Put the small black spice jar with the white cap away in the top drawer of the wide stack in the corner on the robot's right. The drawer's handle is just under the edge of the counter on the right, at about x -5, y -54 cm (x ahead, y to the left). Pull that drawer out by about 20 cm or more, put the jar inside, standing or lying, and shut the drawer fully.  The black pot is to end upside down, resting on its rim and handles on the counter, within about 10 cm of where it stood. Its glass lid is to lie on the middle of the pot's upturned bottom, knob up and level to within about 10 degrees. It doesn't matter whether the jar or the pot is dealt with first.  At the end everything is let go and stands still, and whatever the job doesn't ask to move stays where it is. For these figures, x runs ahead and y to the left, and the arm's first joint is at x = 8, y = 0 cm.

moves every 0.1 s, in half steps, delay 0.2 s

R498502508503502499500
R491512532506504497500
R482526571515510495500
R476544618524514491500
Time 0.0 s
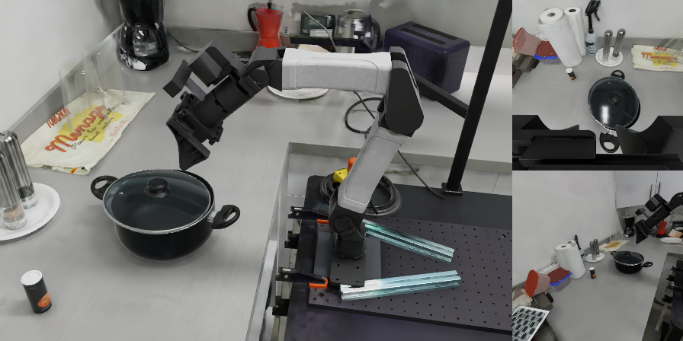C536 R466652467428569509513500599073

R479564665534520485500
R492580703542522478500
R516594733546524471500
R550610757550524462500
R546586681537514468500
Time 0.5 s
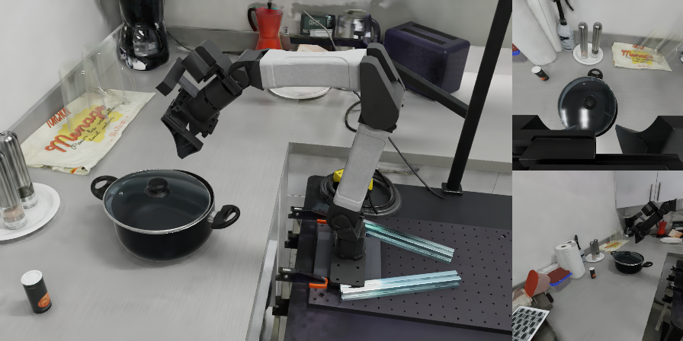C536 R463660494435570529526485595073

R576592685535514463500
R610598697535516455500
R665624735535522444500
R647608677525520452500
R675612654520516445500
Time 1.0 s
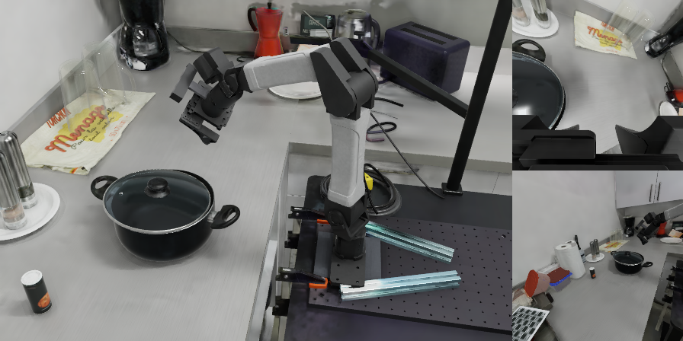C536 R476677536457572554534458584073

R692606636517512443500
R741622643514516436500
R703602596507516448500
R717600565500516444500
R707592541497510445500
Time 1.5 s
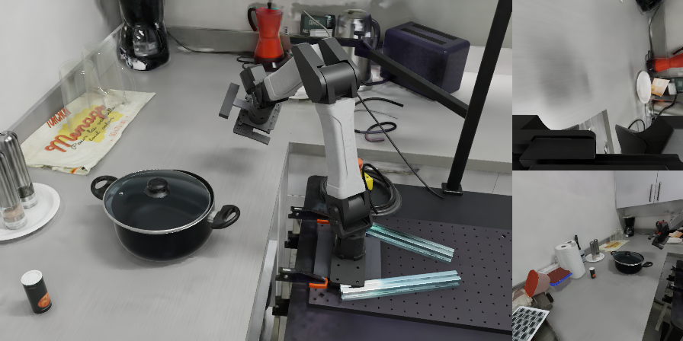C536 R517699569492575566532439573073

R731604531492512445500
R687586508488512456500
R680580484483512458500
R652568477485506462500
R643570472484504463500
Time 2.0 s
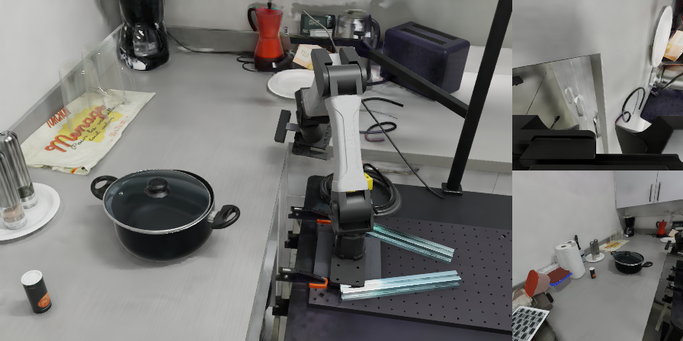C536 R560716577523576561524435572073

R635572458481508468500
R599556456482506476500
R546534471488500484500
R512520484492498491500
R499520486494496494500
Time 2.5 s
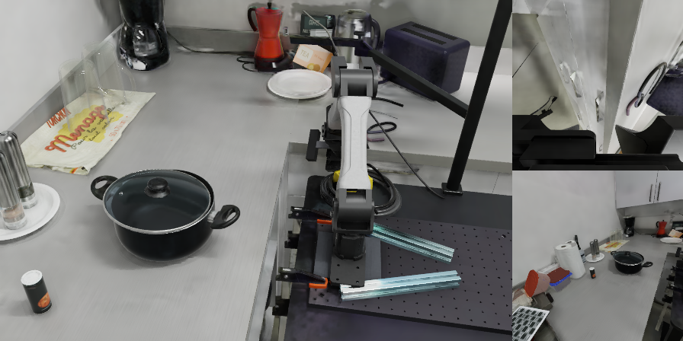C536 R585725573539574554517436575073

R499524481491498495500
R499526481490498497500
R499528478490498497500
R499526478492500498500
R498522483492500498500
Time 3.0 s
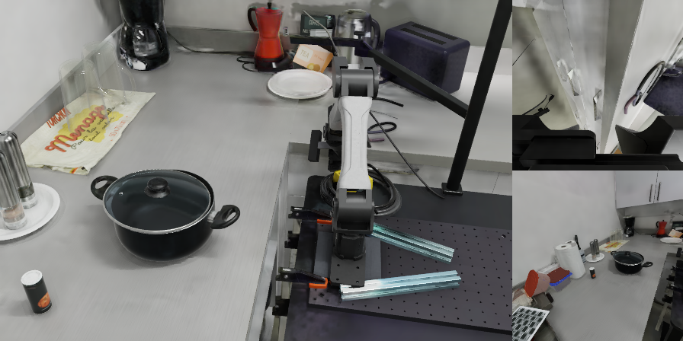C536 R585725574540573555514435575073

R499510490
hold
R502496501
R501496503
R501496503
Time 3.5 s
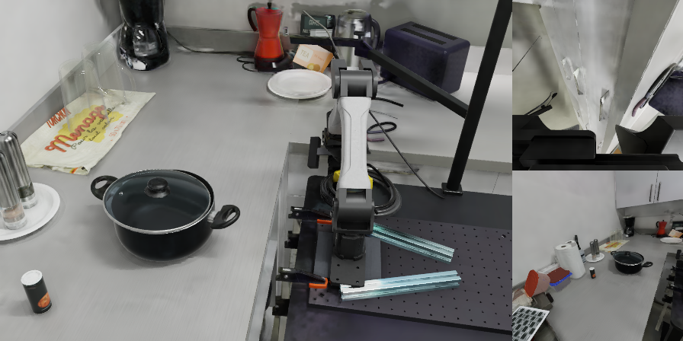C536 R585728571541575552513438577073

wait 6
R510504515502492504460
R521510528506482506460
R528520535506478506465
R541528533508478507487
R539534529506480506507
R531532527505480507500
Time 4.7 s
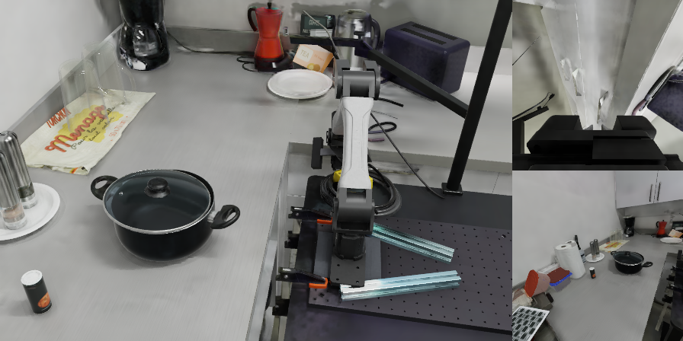C536 R588729573537575555510438578022

R518524529508482507500
R515516527508486507500
R513512521507490504500
R516512516507492504500
R516514512505494503500
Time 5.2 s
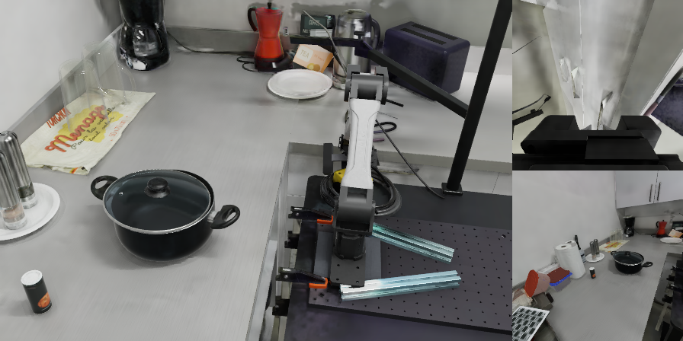C536 R594734575531576557506439579023

R518516508504496505500
R517516510504496505500
R515512511505496503500
R509510508505496503500
R505508507
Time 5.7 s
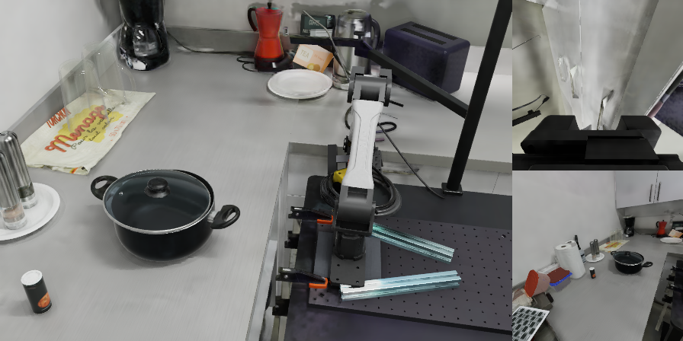C536 R597736576530576558505438579023

R502508508
R503508506
R503508506
R502506504
R502502504
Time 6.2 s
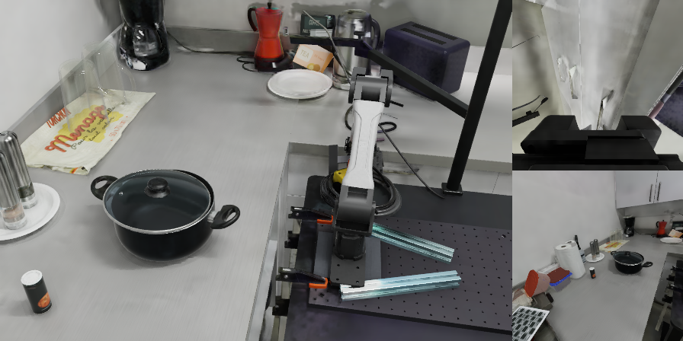C536 R598737576529576559504438578023

R501498505
hold
hold
hold
R500504496
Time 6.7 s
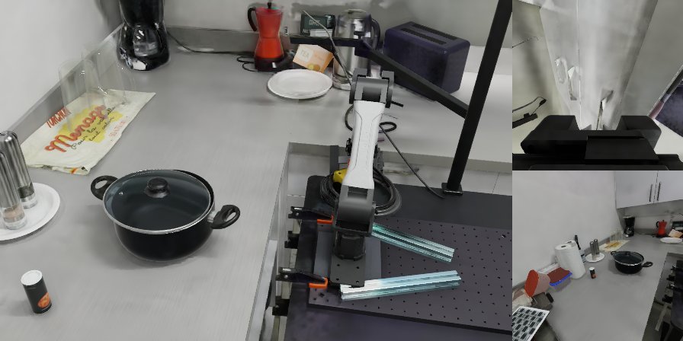C536 R598737577528575560504436577023

R499502497
R500502496
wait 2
R502506508502498501500
R503512518504496500500
R507516527506494501500
R508516530506494501500
R505506524506496501500
R504504521507496500500
R503504518504496500500
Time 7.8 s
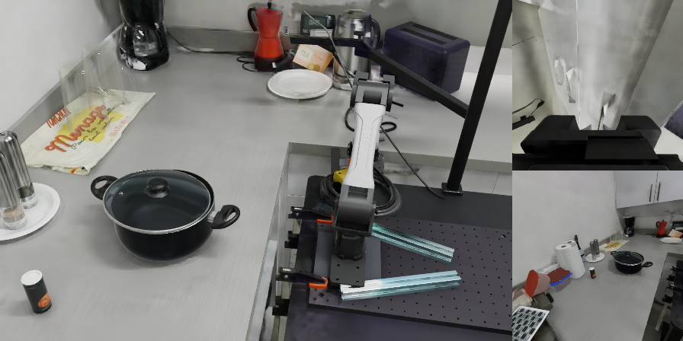C536 R599741580526574561503436576023

R503508518
R505510515
R506512510
R505514507
R501508505
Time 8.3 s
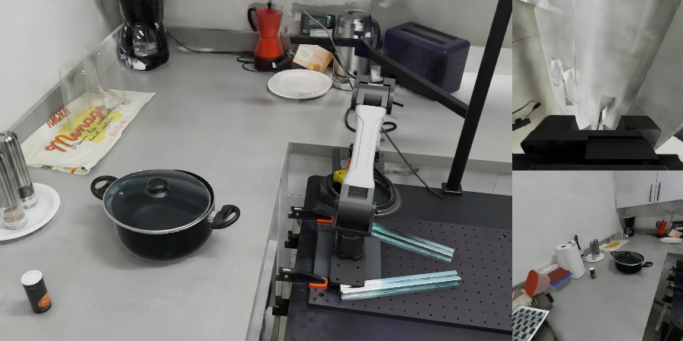C536 R600743583525573563502434575023

R500504504
hold
hold
R499502502502500501477
R499502502502500501477
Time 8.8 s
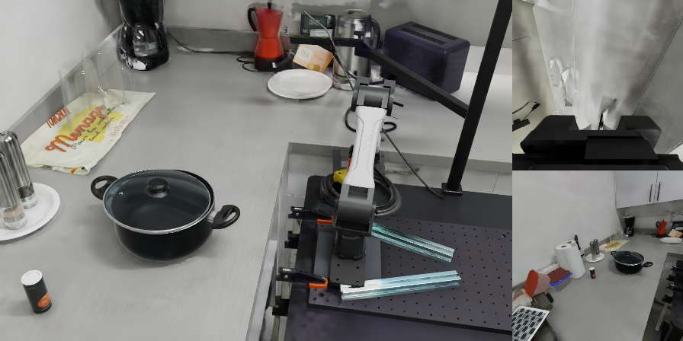C536 R601744583525573564502434575023

R499508495497502501489
R498510492497502501492
R498510492497500501492
R498510492497500501492
R496518470480506502492
R496526447465510505492
R492526429451516504492
R489526411441520506492
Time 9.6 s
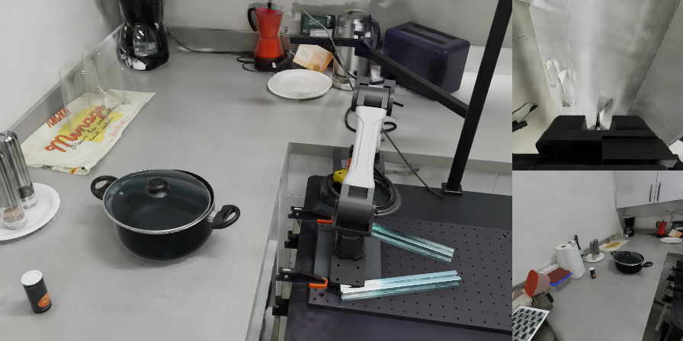C536 R601743584525572565502433574009

R488524392437524501492
R490520377436526498493
R489520367437524496493
R487518361440522496493
R487518361443518495493
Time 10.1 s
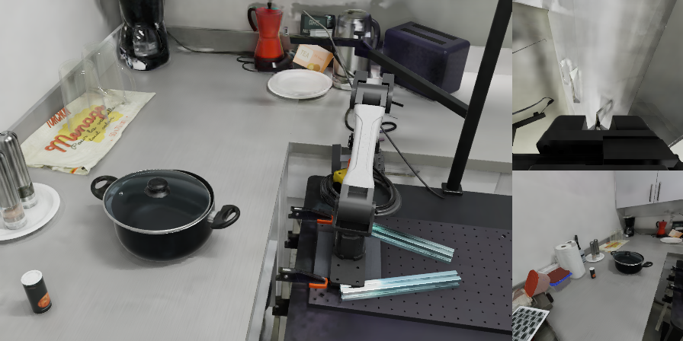C536 R600743580527582550510445583008

R485516358446516494493
R485516358447512495493
R482516358450510494493
R488514380456508496493
R491514400461506496493
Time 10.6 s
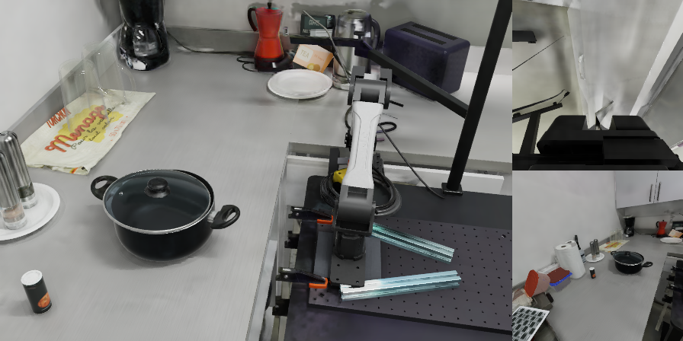C536 R598743569531588536514458590008

R492516417465506496514
R492514431471504497510
R491514435473502498510
R493510448479502500495
R494512446479502500500
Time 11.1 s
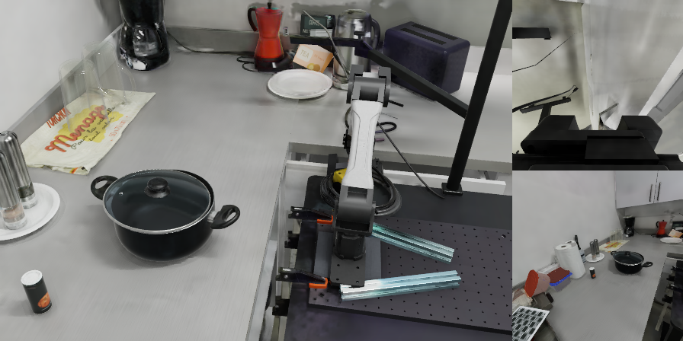C536 R597743562533590527515466593020

R494510450481502501500
R494510458483502502500
R497510466485502503500
R499510474487502502500
R498510483492502502500
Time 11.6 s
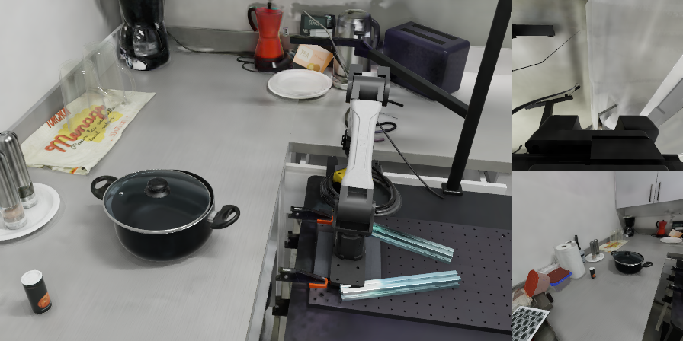C536 R597743558534591523515470594019

R491492483495502504500
R485474482495502504500
R475458488498502508500
R468444495498500511500
R462436515504498514500
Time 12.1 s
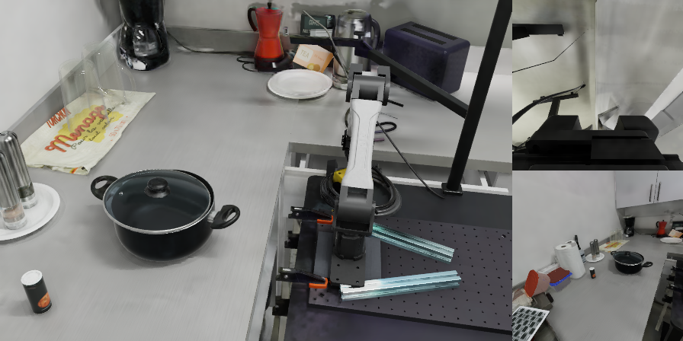C536 R596743552534593516516478596018

R455432541509496517500
R459422592526494515500
R461412612533494514500
R476424611538494510500
R486440605540494507500
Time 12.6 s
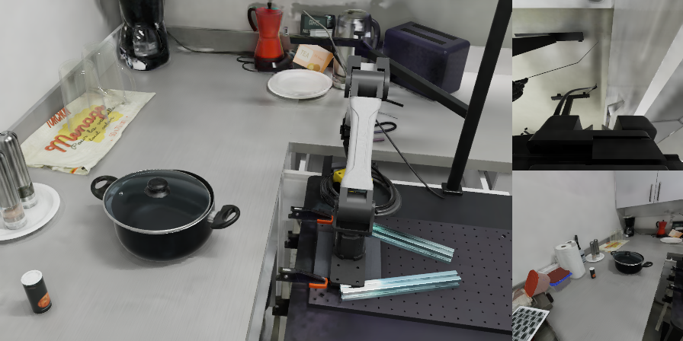C536 R590736545527596502518493598017

R490454593537496503500
R492460590536496502500
R493460593537496503500
R494460595538494501500
R496462592537496500500
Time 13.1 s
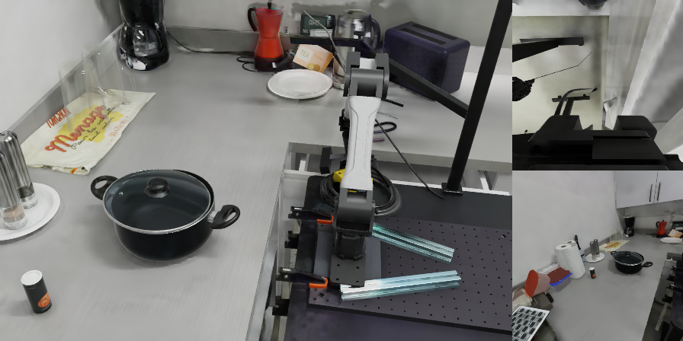C536 R588733546524597502519493598017

R501466579533496498500
R503478559526498499500
R505492535517498498500
R505500519508500498500
R504502509
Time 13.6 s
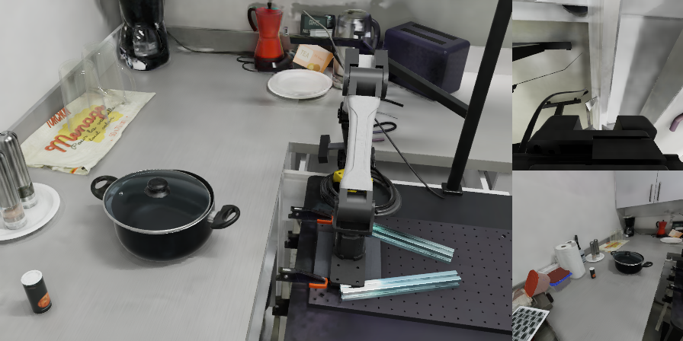C536 R587728556522596516517480596017

R503504502
R504504498
R502506497
R503506495
R503506495
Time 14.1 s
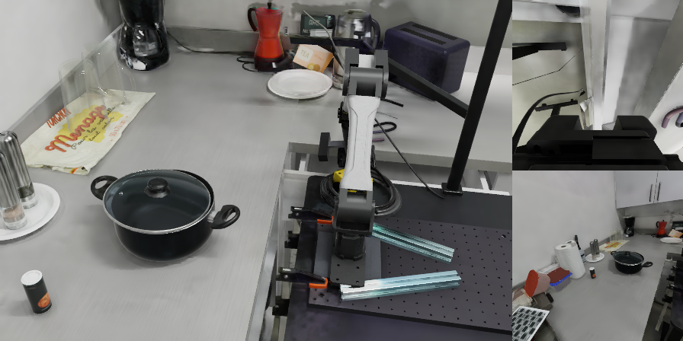C536 R587727559523595520517476596017

R503506495
R503506495
R501506494
R501506494
R501506494
R479510509496500507483
R454512524495498516483
R437508542497498521495
R424506548499496525500
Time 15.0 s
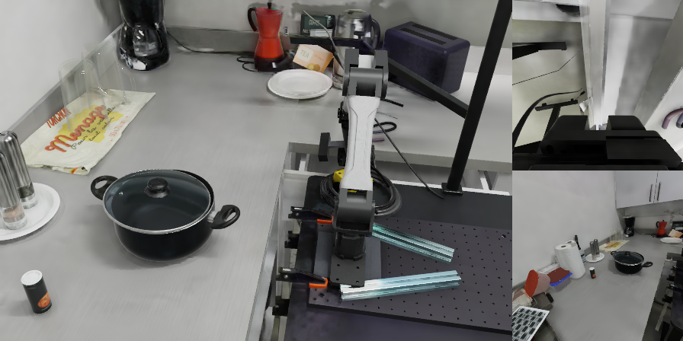C536 R587728560523595519517477596003

R420508546499496525500
R422512540499498525500
R424518535498498524500
R427520534499498522500
R442532524498498520500
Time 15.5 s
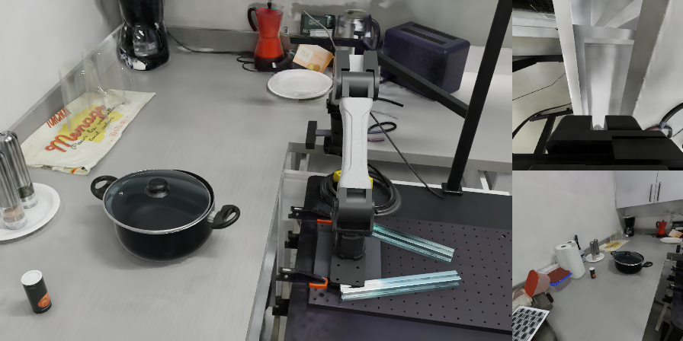C536 R576728573513596523516475595000

R456546516498498515500
R472562500493498512500
R481574493491498511500
R482566483489500512500
R483554474489500512500
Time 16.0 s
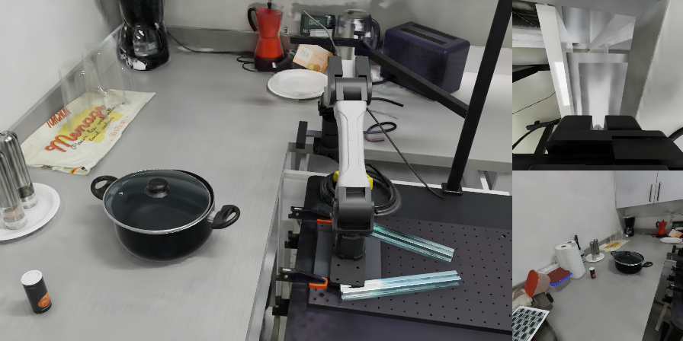C536 R568735577506597521516478596000

R482530460484500512500
R478516446479500513500
R477510427471500514500
R477508411466502515500
R476506394459502516500
